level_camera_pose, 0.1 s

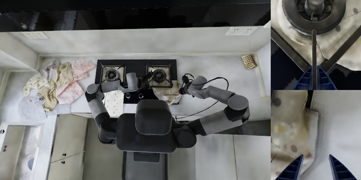R 321 1139 311, -3 98 18, 98 0 18, 43. L 29 1124 380, 41 88 25, 67 -11 -73, 5. Camera 1196, -7 96 28, 100 7 0
R580785328497598518598500518043 L507781345541588525567489427005

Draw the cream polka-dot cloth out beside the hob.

R580787328497598517598500518042 L508778346541589519567485428000
